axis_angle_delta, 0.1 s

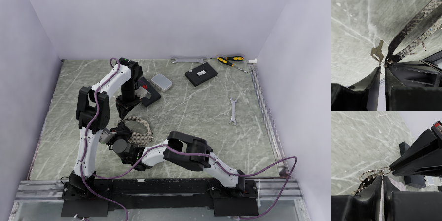R 274 186 78, 89 43 -11, 37 -60 71, 3. L 314 175 88, -33 4 -94, -69 -69 21, 8. Camera -175 7 957, 51 -3 -86, -1 -100 3

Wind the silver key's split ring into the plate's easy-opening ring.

right position: 0.0 0.0 0.0; gripper: 0.0
left position: 0.5 -0.3 -0.6; rotation: -0.68 -0.73 0.00 1.2; gripper: 0.9
